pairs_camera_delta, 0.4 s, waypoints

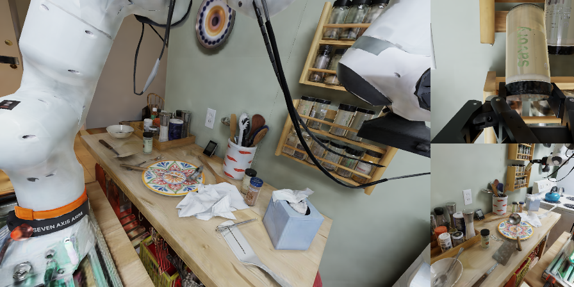R 487 -109 471, 61 -12 78, -76 -37 53, 50. Camera 465, 18 -91 -37

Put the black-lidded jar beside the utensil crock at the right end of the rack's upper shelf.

position x=+23 y=+17 z=+28 rotation rx=-8.5 ry=-2.7 rz=+5.5 grip=-40
